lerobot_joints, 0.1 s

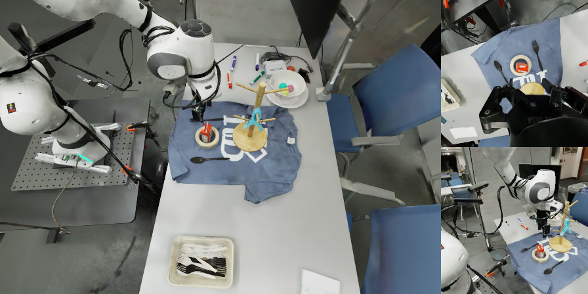R joints 22 3 -15 -138 1 142 29, 488 59 203, 0 0 -100, 41 91 0, 78. Camera 521 -421 856, 3 45 -89, 100 -6 0
{"j1.pos": 21.5, "j2.pos": 3.2, "j3.pos": -14.6, "j4.pos": -138.4, "j5.pos": 1.5, "j6.pos": 141.5, "j7.pos": 28.7, "grip.pos": 88}

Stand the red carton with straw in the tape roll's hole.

{"done": true}
